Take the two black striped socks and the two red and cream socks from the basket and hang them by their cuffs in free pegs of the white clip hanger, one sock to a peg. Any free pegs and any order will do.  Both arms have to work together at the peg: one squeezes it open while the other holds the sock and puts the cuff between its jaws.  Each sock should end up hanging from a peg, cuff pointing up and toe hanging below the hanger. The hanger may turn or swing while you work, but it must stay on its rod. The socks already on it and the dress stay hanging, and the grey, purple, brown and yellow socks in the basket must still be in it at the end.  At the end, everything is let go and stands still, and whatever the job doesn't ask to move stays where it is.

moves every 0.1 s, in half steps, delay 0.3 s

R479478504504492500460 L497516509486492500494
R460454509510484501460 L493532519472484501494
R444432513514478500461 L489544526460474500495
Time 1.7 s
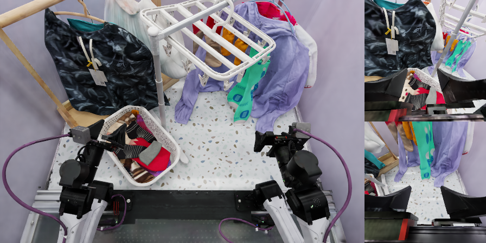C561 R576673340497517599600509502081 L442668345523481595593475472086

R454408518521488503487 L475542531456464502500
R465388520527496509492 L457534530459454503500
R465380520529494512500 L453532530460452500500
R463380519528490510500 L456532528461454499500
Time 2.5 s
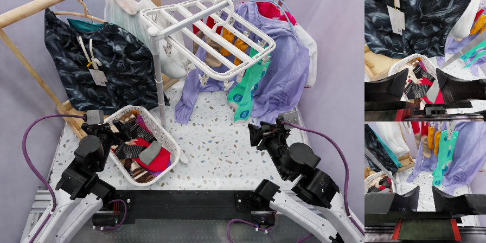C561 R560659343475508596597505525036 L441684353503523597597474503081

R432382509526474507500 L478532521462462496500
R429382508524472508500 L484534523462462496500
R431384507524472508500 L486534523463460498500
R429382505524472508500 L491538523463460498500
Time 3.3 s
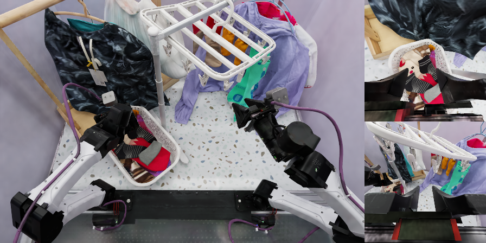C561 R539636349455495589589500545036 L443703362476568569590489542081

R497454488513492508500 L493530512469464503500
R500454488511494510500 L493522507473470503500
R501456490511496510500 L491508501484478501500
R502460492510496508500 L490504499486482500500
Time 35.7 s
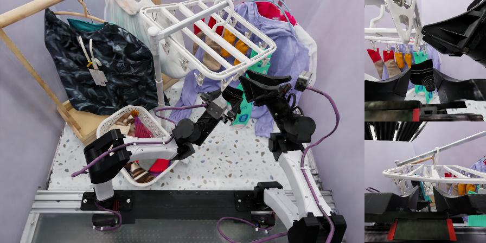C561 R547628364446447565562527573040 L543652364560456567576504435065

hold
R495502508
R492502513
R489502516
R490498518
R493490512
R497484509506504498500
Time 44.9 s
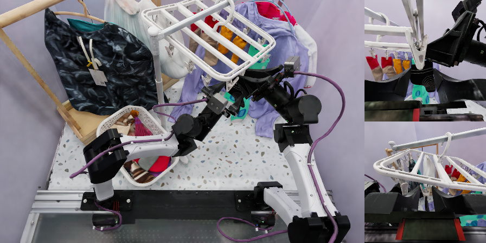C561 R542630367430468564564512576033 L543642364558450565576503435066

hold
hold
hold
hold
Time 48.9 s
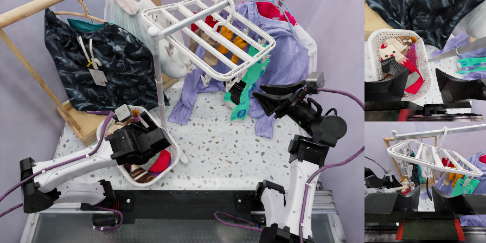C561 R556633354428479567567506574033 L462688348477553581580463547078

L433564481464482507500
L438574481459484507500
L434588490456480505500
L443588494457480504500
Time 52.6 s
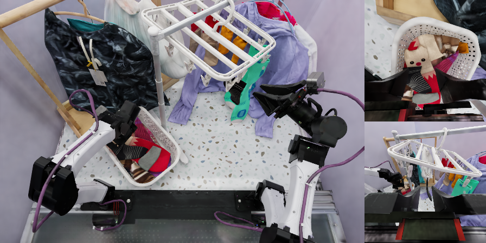C561 R556633354429478567567505574033 L434720355463585537563493578078

L529530526510516489500
L528518525510510489500
L527512520507508488500
L541508531507506488500
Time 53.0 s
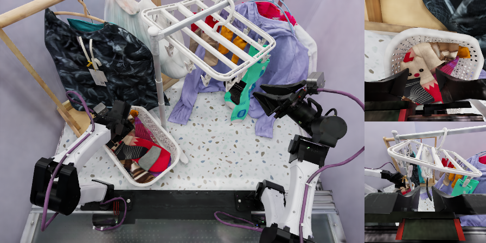C561 R556633354429478567567505574033 L433724358467584543569491572078

L555506541504506488500
L564504551504506488500
L574498562507504486500
L570496557511502484500
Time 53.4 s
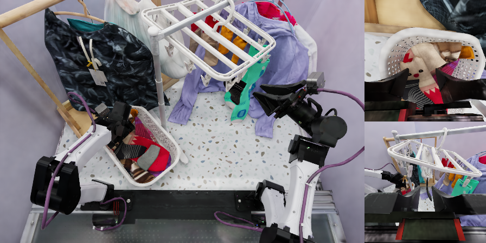C561 R556633354429478567567505574033 L433726359466584543570492571078

L567494552513500480500
L559468543512498478500
L553444537514498477500
L545440504510494479500
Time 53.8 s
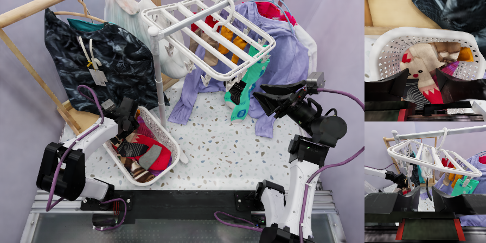C561 R556633354429478567567505574033 L437726364464583542572497570078

L532448460506490487500
L520460428501486490500
L512468437500486493500
L501480440498484497500
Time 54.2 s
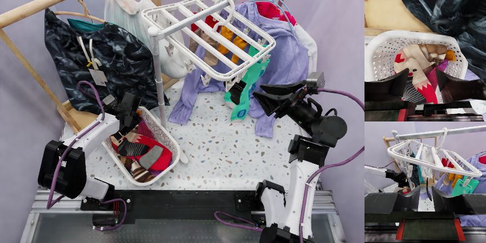C561 R556633354429478567567505574033 L441721365467584544570491571078

L495490444496484500500
L497492447496486500500
L498488453498488501500
L497488462500488500500
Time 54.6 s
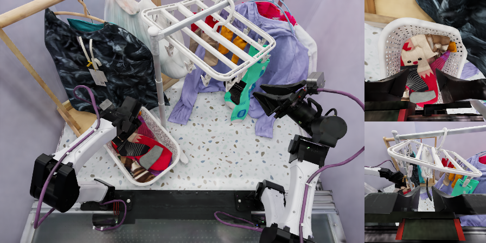C561 R556633354429478567567505574033 L442717356466585541565490575078

L498492468500490500500
L499494472500492500500
L500494474500494500500
L501492476500494500500
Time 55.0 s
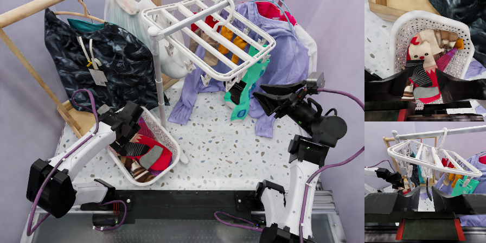C561 R556633354429478567567505574033 L441715351464585539562491578078

L501492476501494502500
L501494483
L501494487
L502496492
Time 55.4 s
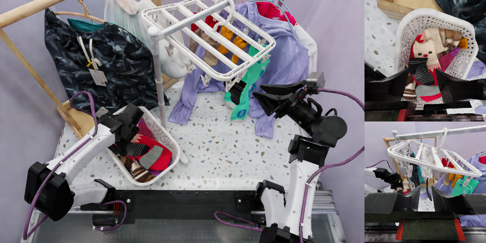C561 R556633354429478567567505574033 L440715348462585537560492580078

L503496493
L504496495
L505496497
L503496498
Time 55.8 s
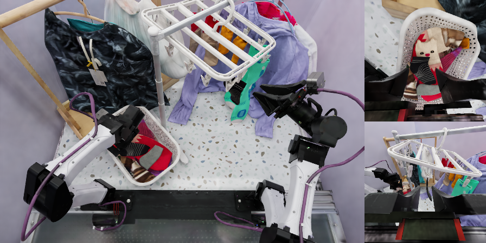C561 R556633354429478567567505574033 L440714347462585537559492580078

hold
hold
hold
hold
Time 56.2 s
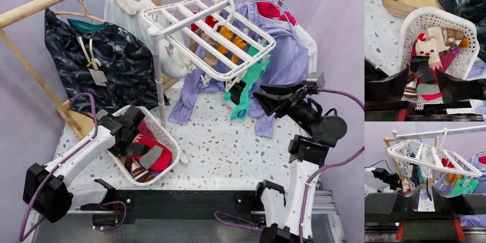C561 R556633354429478567567505574033 L441714346462585537559491580078

L492520503498512501500
L485536507498520501500
L484542508498524501500
L494536516501518497500
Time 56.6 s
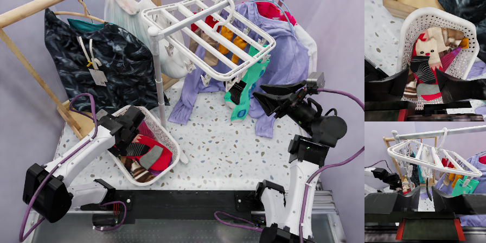C561 R556633354429478567567505574033 L440715345462584537560492580078

L506530520501514494500
L510526515500510496500
L510524512498506494500
L508524509498504494500
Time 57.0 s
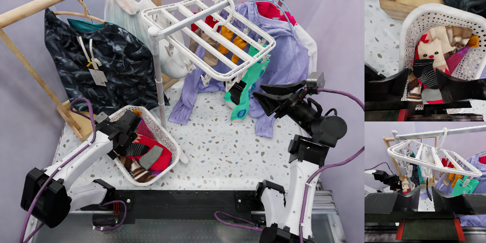C561 R556633354429478567567505574033 L437721346462584540566494575078

L507526507498504494500
L508528505497504495500
L506530501495502496500
L504532500493502497500
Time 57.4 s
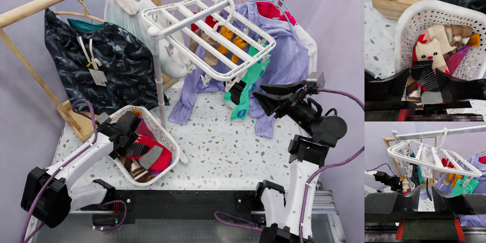C561 R556633354429478567567505574033 L438723347464583542567492574078

L503528498493502497500
L502522496492502498500
L501516494492502498500
L501516494492502498500
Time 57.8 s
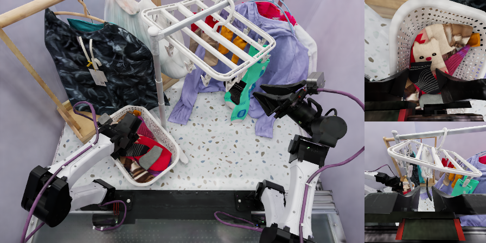C561 R556633354429478567567505574033 L439725348464583543567490574078

L501516494492502498500
L501514494492502498500
L501514494492502498500
L500512493493502497500
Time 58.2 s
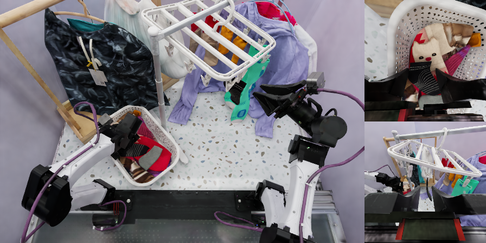C561 R556633354429478567567505574033 L439725348464583543567491574078

L500510493493502497500
L500510493494502499500
L502508492
L501508490
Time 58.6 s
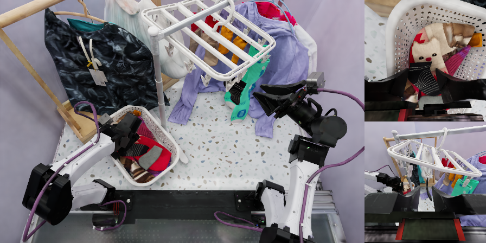C561 R556633354429478567567505574033 L439726348465584542566491574078

L501508490
L501508490
L501506490
L501506490
L499506491
L501506490
L501506490496502500491
L501506490496502500491
L499506491496502500482
L497506488494502502482
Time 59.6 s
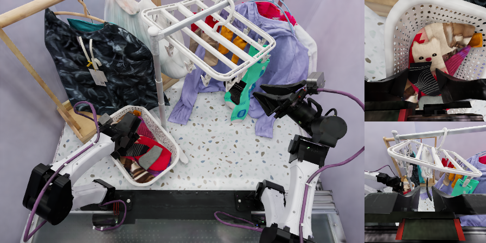C561 R556633354429478567567505574033 L439726348465584542566490574076

L496506486492502503485
L495506484492502503487
L495506484492502503491
L495506484492502503491
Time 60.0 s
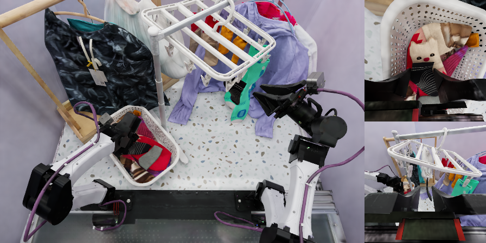C561 R556633354429478567567505574033 L439726349467584543566488574066

L493506485493502504491
L493506485493502504490
L493504485493500504490
L494504487493500504490
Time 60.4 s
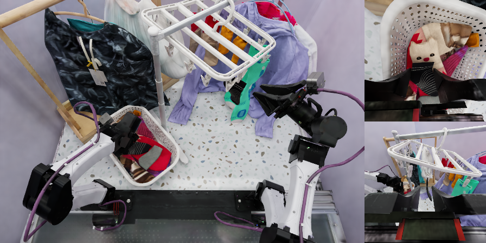C561 R556633354429478567567505574033 L439726349467584543567488574065

L494504487492500503490
L494504487494500502490
L494504487494500502490
L494504487495500503490
L494504487495500503490
L494504487495500503490
L494504487495500503490
L494504487495500503490
L494504487494500502490
R500500500500500500509 L495486489497502502490
R500498500500500500509 L497468492499506503490
R500500500500500500506 L499440498504508502490
L504412509510512501490
L510408527518508495490
R493496497502506499500 L519386547537512491490
R488494496502514499500 L525374560549514487490
